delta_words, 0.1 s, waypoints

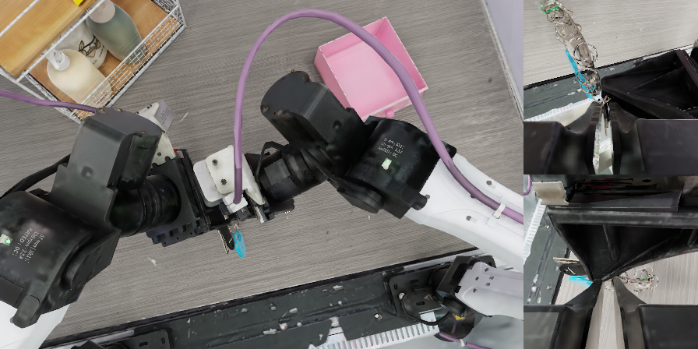R -46 524 46, -80 46 -38, -41 3 91, 13. L -63 509 39, 45 86 24, 83 -50 26, 7. Camera 764, 0 98 18, 100 0 0

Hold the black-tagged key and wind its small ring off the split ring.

R up 2 away 1 tipaway 1 tipleft 1 close 1 L left 3 down 5 near 3 tipnear 1 tipleft 1 close 7
